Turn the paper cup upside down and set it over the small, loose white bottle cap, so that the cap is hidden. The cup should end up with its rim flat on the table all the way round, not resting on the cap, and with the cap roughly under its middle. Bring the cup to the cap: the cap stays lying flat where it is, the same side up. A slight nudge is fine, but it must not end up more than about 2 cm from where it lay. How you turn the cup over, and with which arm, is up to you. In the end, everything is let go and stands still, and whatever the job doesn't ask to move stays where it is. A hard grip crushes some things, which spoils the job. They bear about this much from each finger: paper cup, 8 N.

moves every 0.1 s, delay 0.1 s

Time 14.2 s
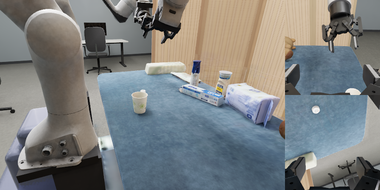C523 R516513440472563573405470490068e431429352 L515498485523515404403495476085e415428492

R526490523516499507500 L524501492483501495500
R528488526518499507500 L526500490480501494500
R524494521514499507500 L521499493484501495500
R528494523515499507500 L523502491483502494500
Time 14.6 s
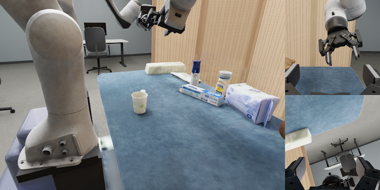C523 R520506447470547583407469483068e438427354 L520497482523496403403496478085e426430492

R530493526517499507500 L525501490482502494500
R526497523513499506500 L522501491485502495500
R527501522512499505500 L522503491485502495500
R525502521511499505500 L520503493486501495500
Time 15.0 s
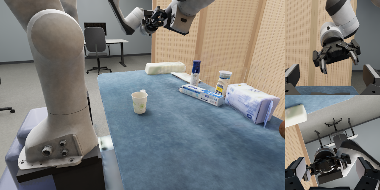C523 R526500453468531590408469478068e447426357 L525497478521480404402497480085e437434492

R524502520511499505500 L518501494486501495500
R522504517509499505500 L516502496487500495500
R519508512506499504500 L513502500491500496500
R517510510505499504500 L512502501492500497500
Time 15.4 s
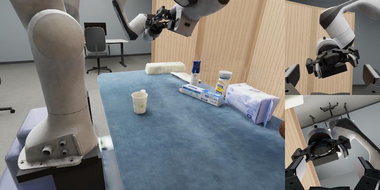C523 R530497458467518593409469473068e453426361 L529497475519469407402498481085e444437492

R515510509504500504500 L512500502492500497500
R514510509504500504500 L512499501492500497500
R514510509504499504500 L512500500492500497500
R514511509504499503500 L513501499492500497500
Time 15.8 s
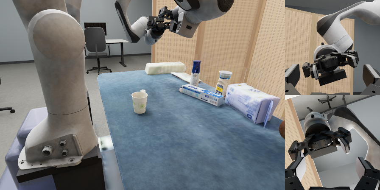C523 R531495460467512594409470471068e457426363 L531496474518463409402498482085e447439492

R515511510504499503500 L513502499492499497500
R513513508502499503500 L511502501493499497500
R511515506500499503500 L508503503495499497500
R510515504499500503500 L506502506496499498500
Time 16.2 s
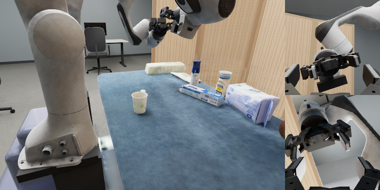C523 R533495462466507594409471469068e459427364 L533496472517459410402499482085e450441492

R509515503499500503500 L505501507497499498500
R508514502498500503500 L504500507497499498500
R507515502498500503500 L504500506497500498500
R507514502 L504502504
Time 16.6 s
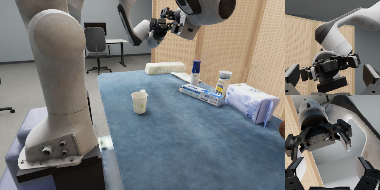C523 R534496462466507594409470470068e461427365 L534496473517458411402500481085e451442492

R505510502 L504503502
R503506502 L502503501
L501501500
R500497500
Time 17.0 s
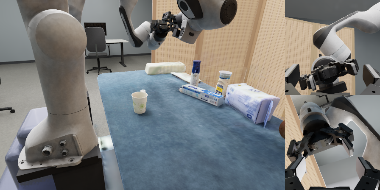C523 R535499463466508594410468470068e464427367 L535497473516456412402500482085e453443493

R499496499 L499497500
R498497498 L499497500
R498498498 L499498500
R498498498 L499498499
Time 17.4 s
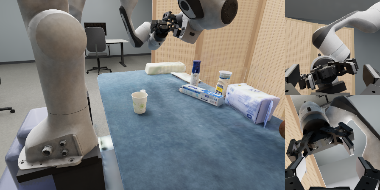C523 R536498463466508594410468470068e464427367 L535497474516456412402500482085e453443493

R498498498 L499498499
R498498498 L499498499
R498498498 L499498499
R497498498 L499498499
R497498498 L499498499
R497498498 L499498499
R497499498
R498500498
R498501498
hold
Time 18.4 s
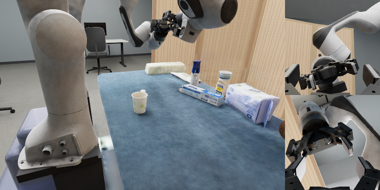C523 R535498463466507594410468470068e464427367 L535496474516456412402501482085e453443493

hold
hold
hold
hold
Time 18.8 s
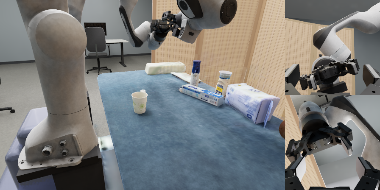C523 R535498462466507594410468470068e463427366 L535496474516456412402500482085e453443493

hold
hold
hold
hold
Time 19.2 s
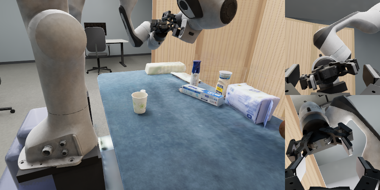C523 R535498462466507594410468470068e463427366 L535496474517456412402500482085e452443493

hold
R496504497494501500517
R491508492489503500517
R484515487482505500515
R476518483478506500500
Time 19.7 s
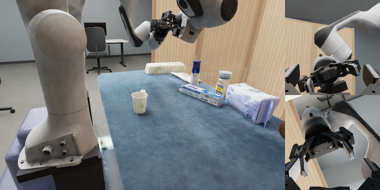C523 R535501460468516593410464475085e459427364 L535496473517456412402500482085e452443493

R471521481476507500500
R469523480476507500500
R471527480475507500500
R473530480475507500500
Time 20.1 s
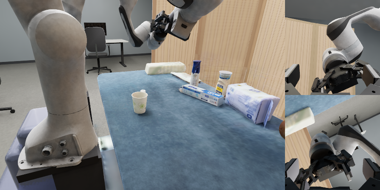C523 R528508455474540588409459492085e448426358 L535496473517456412402500482085e452443493

R477533482475507500500
R479534483475507500500
R481535484475507500500
R482536485475507500500
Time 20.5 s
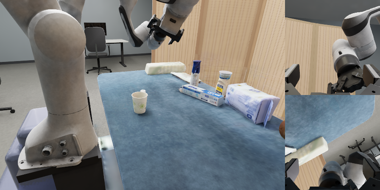C523 R522518449480562576409459510085e438427355 L535496473517456412402500482085e452443493

R483537486475507500500
R484537486475507500500
R485538487475507500500
R486538488475507500500
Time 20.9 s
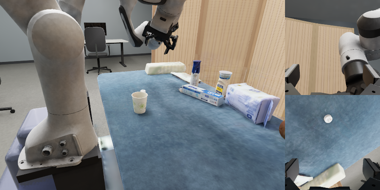C523 R517530445485580558411463528085e434428357 L535496473516456412402500482085e452443493

R487538488475507500500
R488539489474507501500
R489541491474507501500
R491543493474506502500
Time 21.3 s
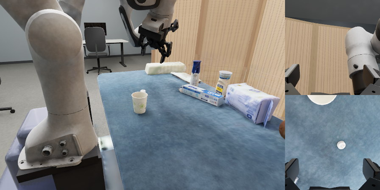C523 R513540441490593535414474544085e432428361 L535496473516456412402500482085e452443493

R493546495475506502500
R494548497475506503500
R497536502483504504500
R498533506485503505500
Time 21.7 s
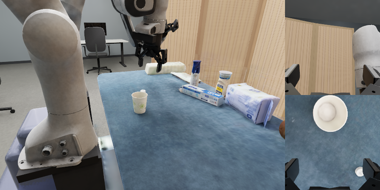C523 R510551436492599510418488556085e435427367 L535496473516456412402500482085e452443493

R499530508486503504500
R499529508486503504500
R497523510491502505500
R497521510493501505500
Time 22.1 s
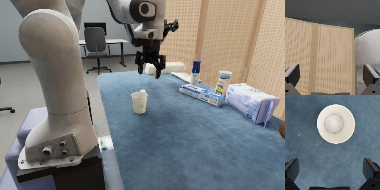C523 R510557435493600496421497561085e442427372 L535496473516456412402500482085e452443493

R498519509494501505500
R498518508494501505500
R496518508495500505500
R496517509495500505500
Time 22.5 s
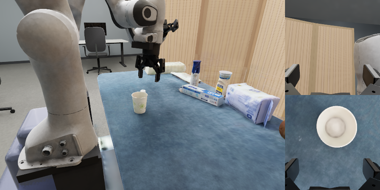C523 R510561434492599491422500563085e447427374 L535496473516456412402500482085e452443493

R496517508495500505500
R496516509496500505500
R496514509497500505500
R496511509498500505500
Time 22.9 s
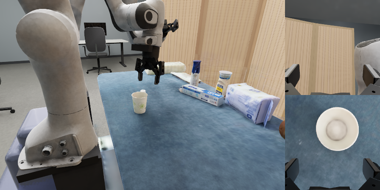C523 R509564434492599487423502564085e451427376 L535496473516456412402500482085e452443493

R497509509499499505500
R497507509499499504500
R498506509499499504500
R497506509499499504500
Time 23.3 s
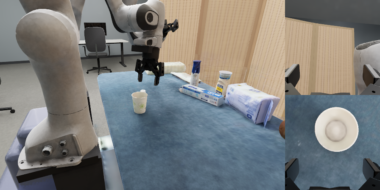C523 R509564434491599486423502564085e453427376 L535496473516456412402500482085e452443493

R497506508499499504500
R498506505499500503500
R499504502
R499502500
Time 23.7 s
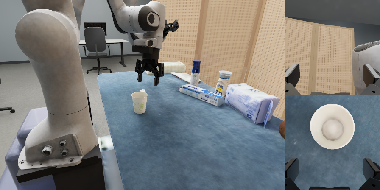C523 R509566437488598486423500563085e456428377 L535496473516456412402500482085e452443493

hold
R500498498
R500497498
R500497498
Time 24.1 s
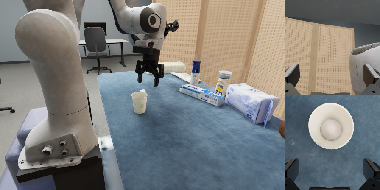C523 R509566437487598485423499564085e457428378 L535496473517456412402500482085e452443493

R500497498
R500497498
R500497498
R500497498
R500497498
R500498498
R499498498
R499499498
R499500498
R498501498
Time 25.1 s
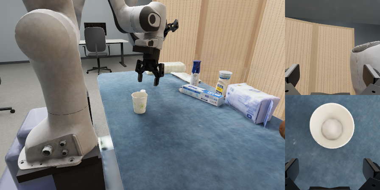C523 R509566437488598485423500564085e457428377 L535496473517456412402500482085e452443493

R498502499
R498501499
R499501500
hold
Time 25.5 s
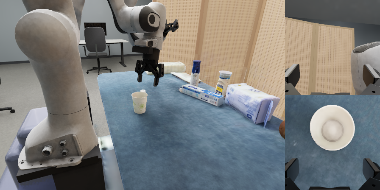C523 R509566436488598485423500564085e456428377 L535496473517456412402500482085e452443493

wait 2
R499510500
R498519499
R496531497
R494541497
R493546499501500503500
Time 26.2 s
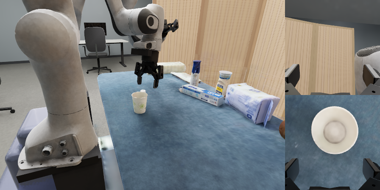C523 R508570434492598484423504563085e458428378 L535496473517456412402500482085e452443493

R492547501502500504500
R492542500502500505500
R493535498502501505500
R492526495501501504500
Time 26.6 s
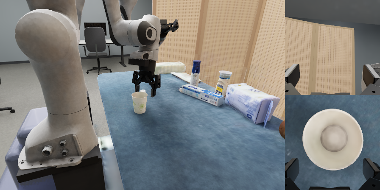C523 R505580432491598484422503563085e465429380 L535496473517456412402500482085e452443493

R491518492501501503500
R491511491501501503500
R491507490
R493504492
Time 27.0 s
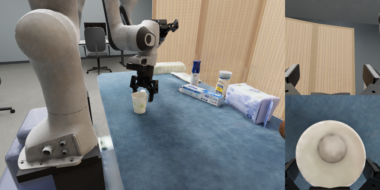C523 R502583429489598483422502563085e467430380 L535496473517456412402500482085e452443493

R494501493
R495499493
R495497493
R496497495
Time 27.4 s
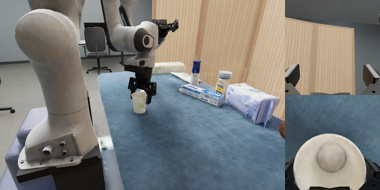C523 R500584426488598483424501564085e466430380 L535496473517456412402500482085e452443493

R496497496503498500500
R496497497503498500500
R497498498502498501500
R498499500
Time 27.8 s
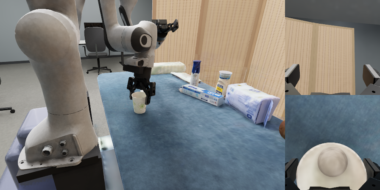C523 R499583424489598484423502564085e464429379 L535497473517456412402500482085e452443493

R499499502
R499500502
R499500502
R499500502
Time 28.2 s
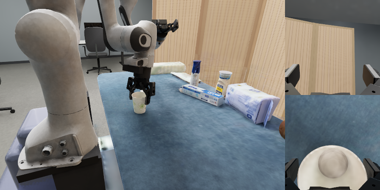C523 R499583424488598484423501564085e463429379 L535497473517456412402500482085e452443493

hold
hold
hold
hold
